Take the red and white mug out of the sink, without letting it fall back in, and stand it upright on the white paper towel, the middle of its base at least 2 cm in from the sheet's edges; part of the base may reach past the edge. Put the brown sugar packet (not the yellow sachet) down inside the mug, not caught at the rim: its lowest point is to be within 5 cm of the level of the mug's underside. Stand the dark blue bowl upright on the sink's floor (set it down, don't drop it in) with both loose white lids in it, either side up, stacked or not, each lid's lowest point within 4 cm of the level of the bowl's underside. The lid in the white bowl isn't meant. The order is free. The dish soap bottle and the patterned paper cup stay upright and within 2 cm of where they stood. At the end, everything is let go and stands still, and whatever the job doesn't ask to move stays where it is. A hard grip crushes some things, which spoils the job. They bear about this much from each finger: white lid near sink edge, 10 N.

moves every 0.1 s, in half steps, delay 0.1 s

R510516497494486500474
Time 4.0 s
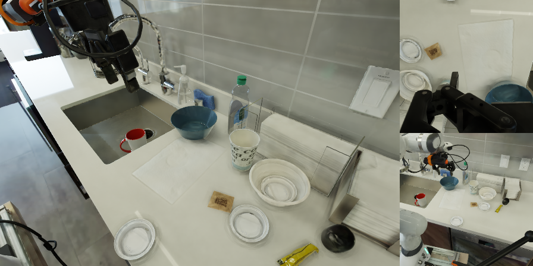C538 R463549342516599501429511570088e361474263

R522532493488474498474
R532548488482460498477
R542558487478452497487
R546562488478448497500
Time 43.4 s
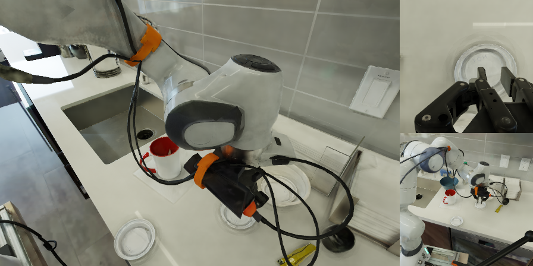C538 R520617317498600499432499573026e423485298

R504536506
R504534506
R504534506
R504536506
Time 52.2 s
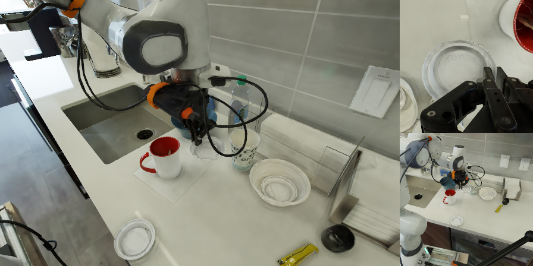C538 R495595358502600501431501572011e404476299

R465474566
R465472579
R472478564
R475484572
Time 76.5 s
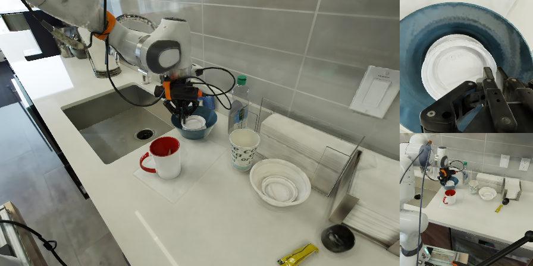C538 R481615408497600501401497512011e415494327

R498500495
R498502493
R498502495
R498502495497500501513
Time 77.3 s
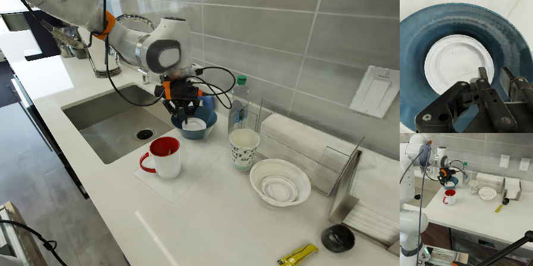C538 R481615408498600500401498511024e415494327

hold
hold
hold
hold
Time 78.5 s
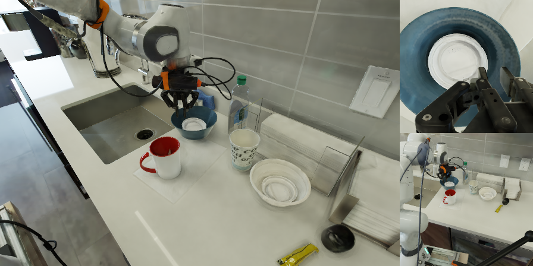C538 R480602408500600499400500510027e410489323

R428408511497504465505
R422446505497504461500
R444510498497504461500
R471560498500502462500
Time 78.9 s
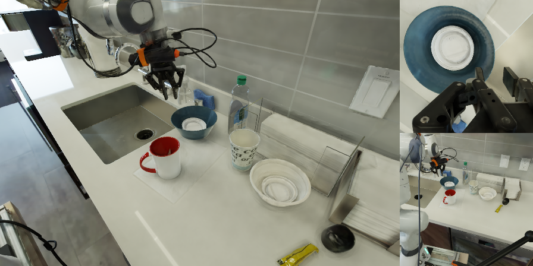C538 R471589410518598495402518510032e402483318

R491574497503502472500
R504584499503502478500
R511578504505502480500
R515572512504500482500
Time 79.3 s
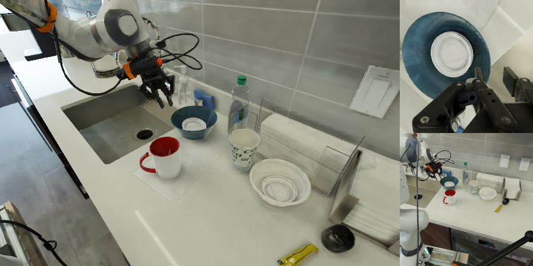C538 R469599408531595493406532509032e399483319

R509568516505500485500
R507558517506500487500
R507550517507500492500
R507542517506500496500
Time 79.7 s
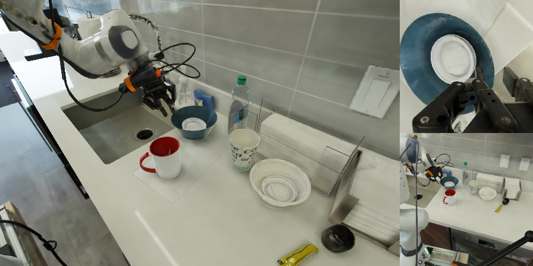C538 R471607408538592493408538509032e399484322

R509536516505500498500
R509532518507500498500
R509532518507500498500
R508532520507500498500
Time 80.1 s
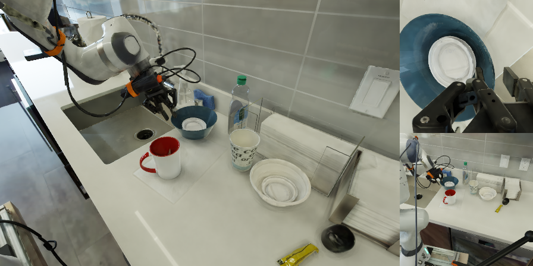C538 R472610407538592493408539509032e400486324

R507532517
R506526519
R504522518
R504516520
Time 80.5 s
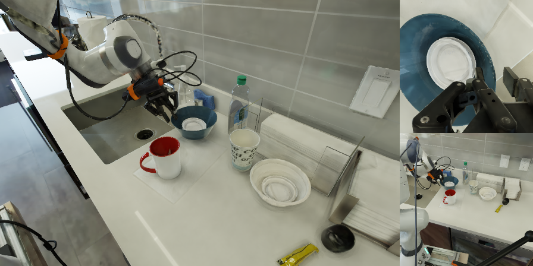C538 R472612407538592493408539509032e401486325

R504514520
R504514520
R504514520
R503514516
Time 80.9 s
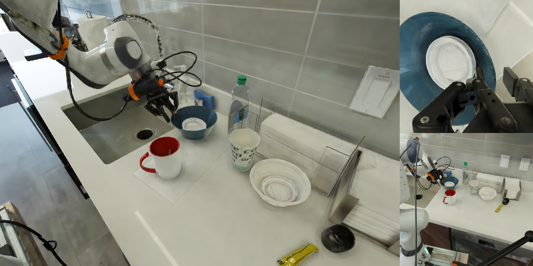C538 R472612408538592494408539510032e401487325

R502510511
R503504510
R502500507
R503496503
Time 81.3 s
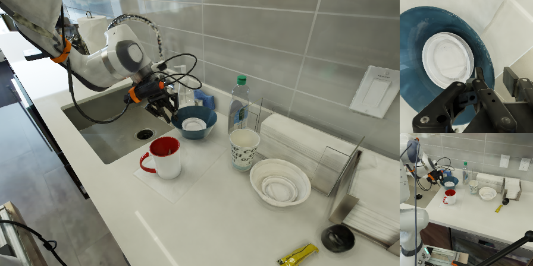C538 R472614409539592495408539510032e401488326

hold
hold
hold
hold
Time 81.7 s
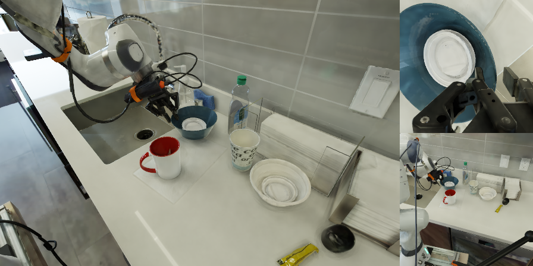C538 R473614410539592496409539511032e401488327

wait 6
R499500497498500499468
R499500497498500499468
R499500497497500501471
R497500497499500502481
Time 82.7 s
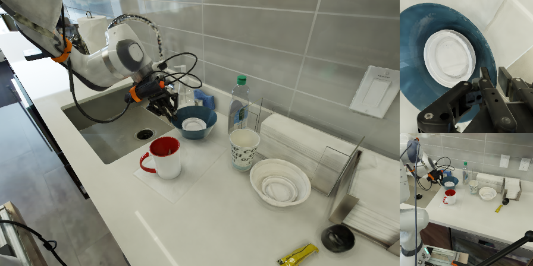C538 R473614410539592496409539510011e401488327

R497500497499500502490
hold
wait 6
R496476499
R496452499
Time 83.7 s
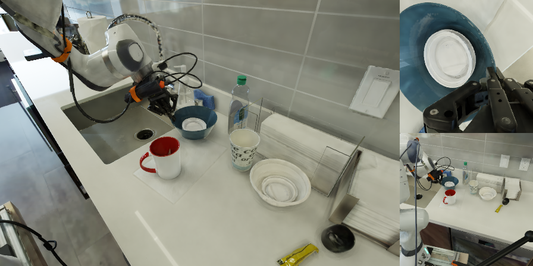C538 R473613409539592495409539510003e401487326

R466424514
R438402532
R417408544
R409424549
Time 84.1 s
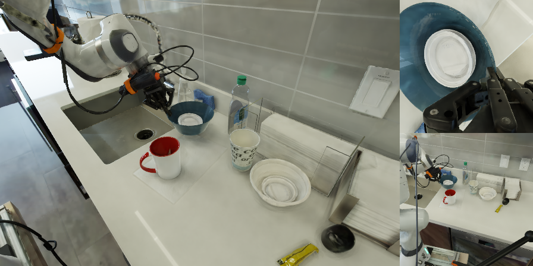C538 R466604412538592494408538510003e398485323

R410444547
R436464537
R438478538503504497497
R438486540503504497497
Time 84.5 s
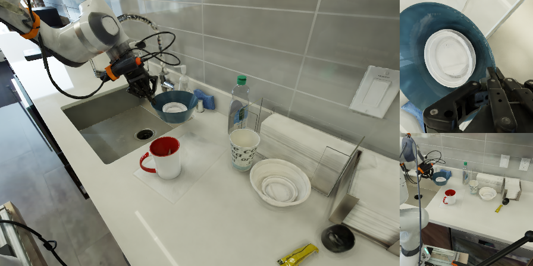C538 R453598417537593494408538508003e393482321

R427490547503504497497
R439490542504504495497
R438502544504506495497
R440514547504506495497
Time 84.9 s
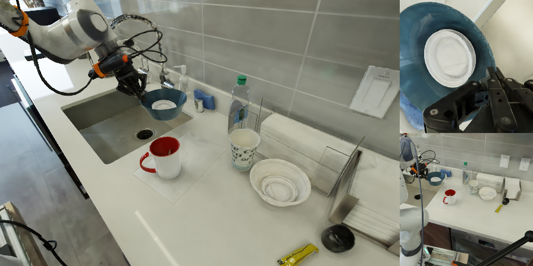C538 R442598421537593494408538507003e391482322

R436526552504506495497
R450526548504504495497
R451536551504504495497
R453546551504504495497
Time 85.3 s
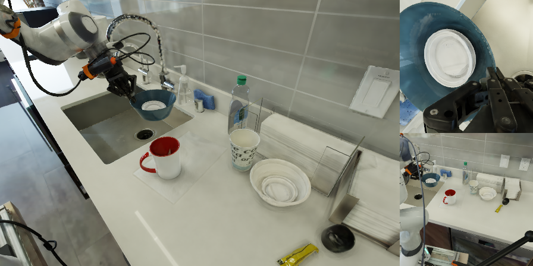C538 R432601425537593494408537508003e389484325

R448554554504504495497
R460546550504504495497
R467558548504502493497
R473566548504502493497
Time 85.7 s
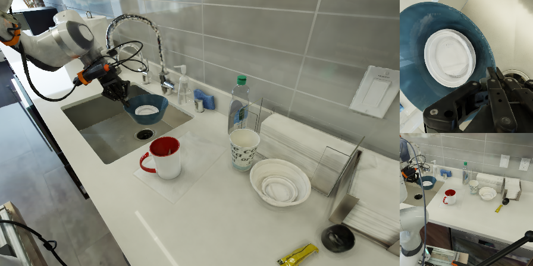C538 R423609428536593493407537508003e387487330

R473578548506502494497
R480566546508502494497
R486576546508502494497
R493582544510500495497
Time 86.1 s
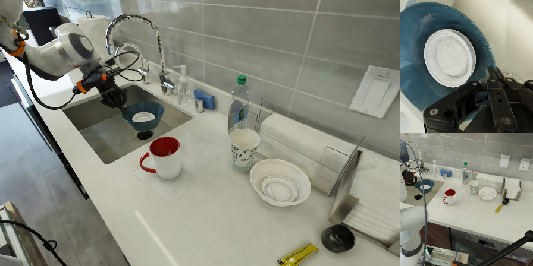C538 R419618429537593491408537508003e387492336

R496594543510500495497
R499580540510500495497
R502584537510500495497
R505586535510500495497
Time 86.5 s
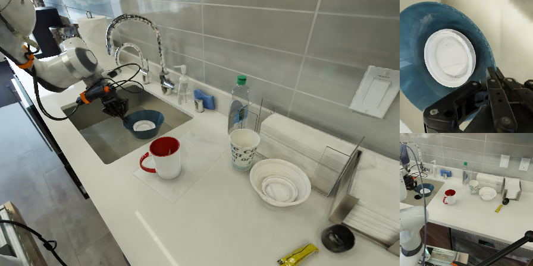C538 R417630430536593491408537509003e387498341

R507594536511500493497
R509578535511500493497
R511578536511500493497
R511572536510500495497
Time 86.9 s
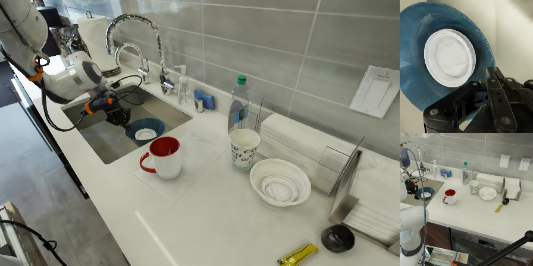C538 R417642430536593491408537509003e388504346

R510564533510498495497
R510558533510498495497
R510552533511498493497
R510544533511500493497
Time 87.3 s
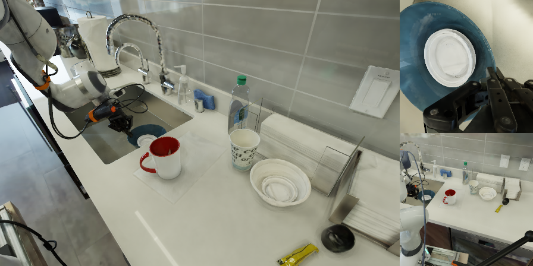C538 R417650431536593491407537509003e388509350

R508536532509500492497
R509530530508498494497
R509528530510498495497
R509526529510498495497
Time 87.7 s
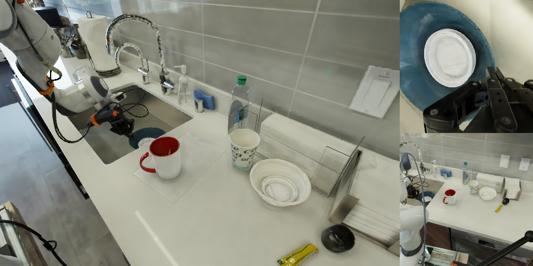C538 R417654431536593491408537509003e388512352

R509526529510498495497
R508526526511498493497
R507520528511498493497
R506518525510498495497
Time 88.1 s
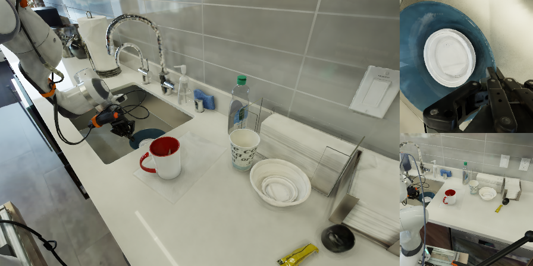C538 R417656431537592491408538509003e388513352

R506516525510498495497
R506516525510500497497
R506516525510500497497
R506516525510498497497
R506516521508498496497
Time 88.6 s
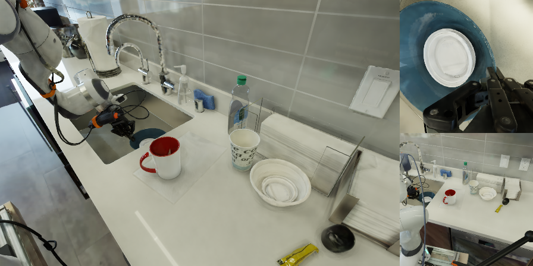C538 R418656433538592493408538510003e387514353

R504514514
R499510508
R499508504
R497508501
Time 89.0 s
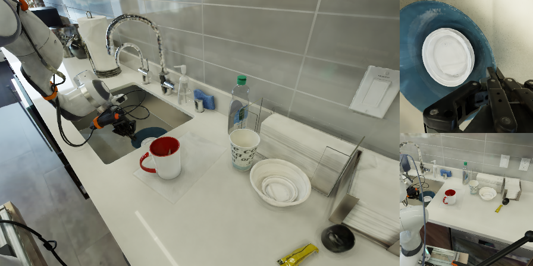C538 R418657434540592495409540510003e387515353

R497506501
R498506499
R498506499
R498506499
R498506499
R498506499
R498506499
R498506499
R499504497
R497504497
R497504497499500502523
R497504497499500502523
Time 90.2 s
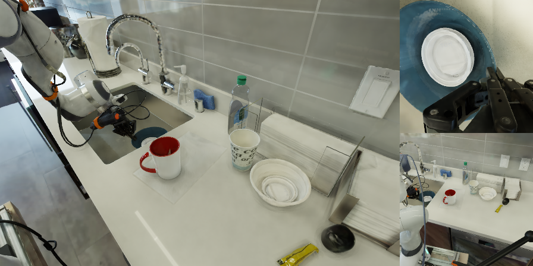C538 R418658435539592495409540510006e386516354

R499504496499500502520
R503494497498502499512
R504484499
R504480499
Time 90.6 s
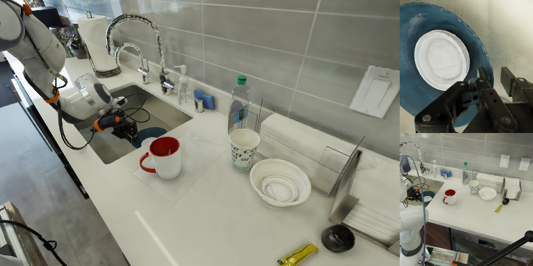C538 R417660435538592496408539510026e387517354

R503484497
R503486492
R501488490
R499490489
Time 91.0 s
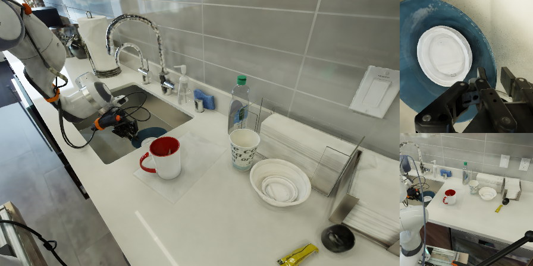C538 R418659436539592496409539510026e387517354

R497492490
R494496492
R486482493
R477464494
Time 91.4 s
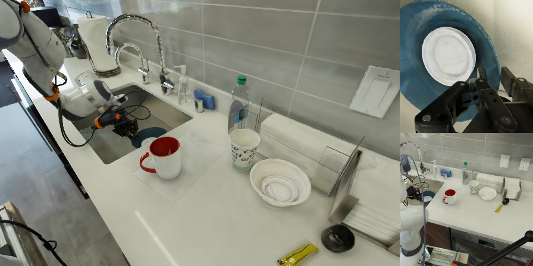C538 R419658435540592495409540510026e387515353

R467430497
R458400498
R461374497502500513500
R464360494504498527500
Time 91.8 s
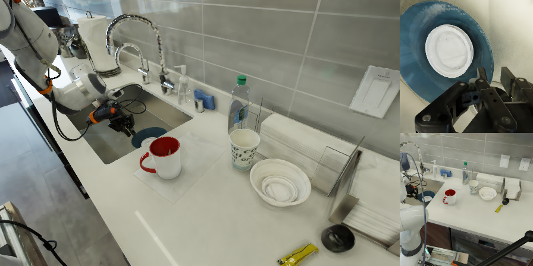C538 R414647437539592495409539512026e387509349

R475358487502496537500
R489360483503496541500
R497384484503496535500
R498406487503496528500
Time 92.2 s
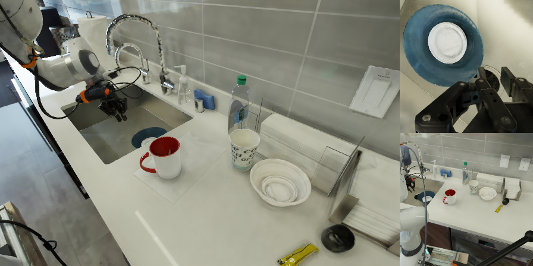C538 R411625437522598497403522513026e390497341

R493448489502494520500
R492480493500494513500
R493500496500494506500
R496508499501496504500
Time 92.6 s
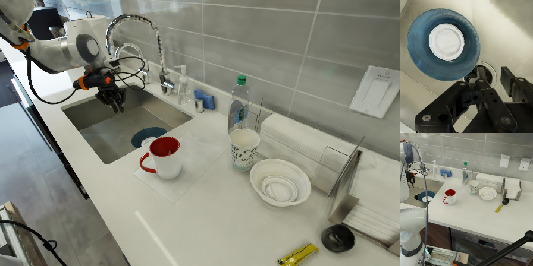C538 R410618436515599497402515513026e392492335

R498508499
R501506503
R502504505
R504502508
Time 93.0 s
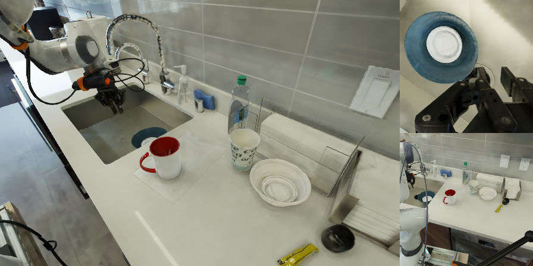C538 R410619435514599497402515512026e392492335

R502502507
R499502508
R497502508
R499502504
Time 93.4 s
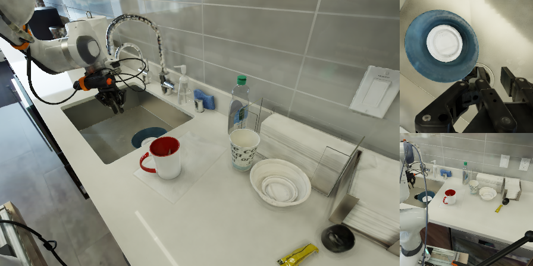C538 R410619435514599498402514511026e393492335

R499504502
hold
hold
hold
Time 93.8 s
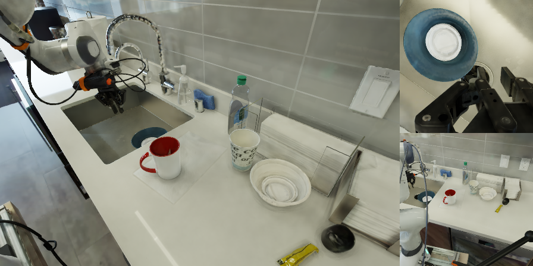C538 R410619435514599498402514511026e393492335

hold
hold
hold
hold
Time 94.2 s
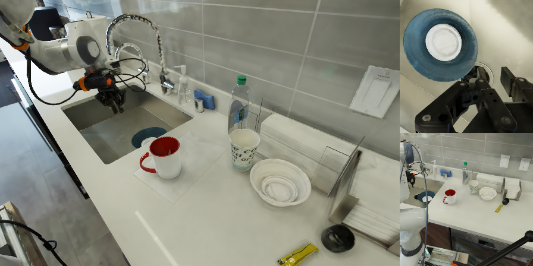C538 R410619435514599498402514511026e393492335

hold
hold
hold
hold
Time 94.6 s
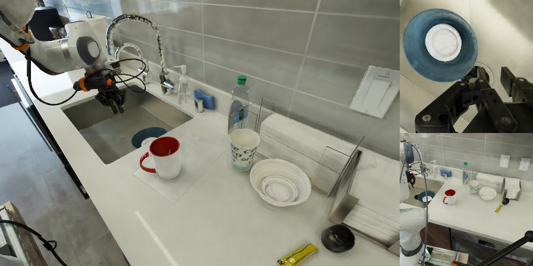C538 R410619435514599498402514511026e393492335

hold
hold
hold
hold
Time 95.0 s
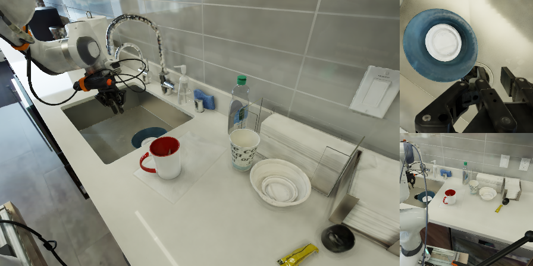C538 R410619435514599498402514511026e393492335

done
